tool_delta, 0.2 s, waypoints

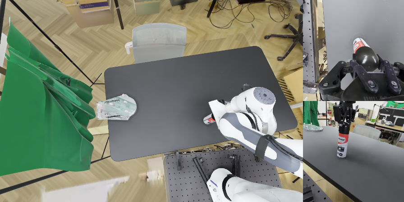R 383 772 152, 0 100 -1, -21 1 98, 51. Camera 928, 0 95 30, 100 0 0

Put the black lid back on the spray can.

R500494507499500500459
